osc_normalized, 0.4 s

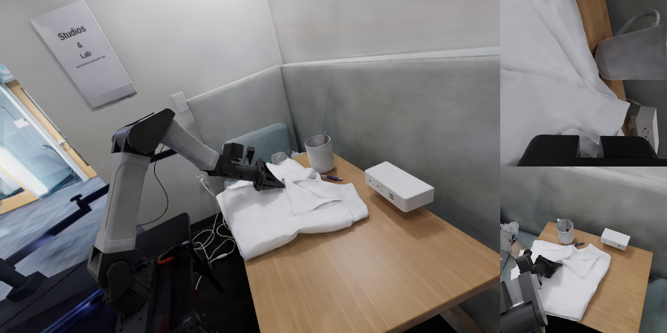R 454 191 53, 81 -18 -56, 47 -36 80, 0. Camera 307 -357 477, 12 87 -47, 87 -32 -37

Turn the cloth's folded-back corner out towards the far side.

[-0.004, -0.002, 0.002, 0.000, 0.000, 0.000, 1.00]
